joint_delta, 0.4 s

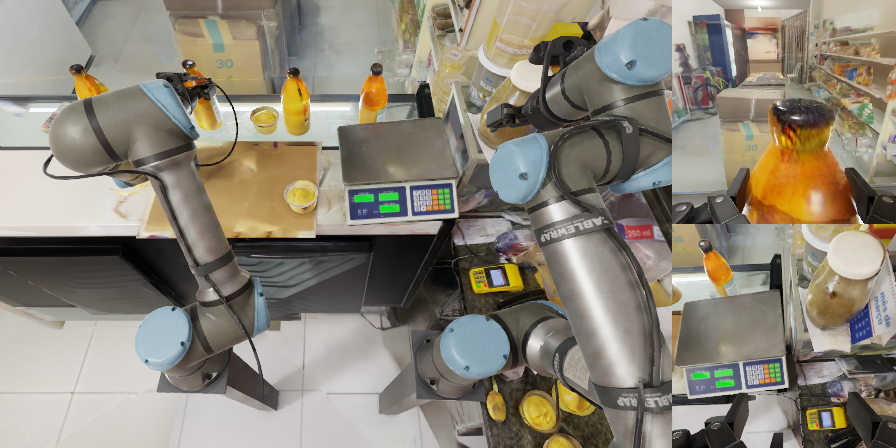R joints -74 -53 -111 -78 82 14, 371 -376 424, 50 -2 -87, -1 -100 2, 88. L joints -63 -133 -103 39 65 8, 798 425 175, 97 -2 -25, -2 -100 0, 85. Camera -170 -32 956, 51 1 -86, 2 -100 1

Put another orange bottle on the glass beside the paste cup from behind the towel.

L406483551483918378460
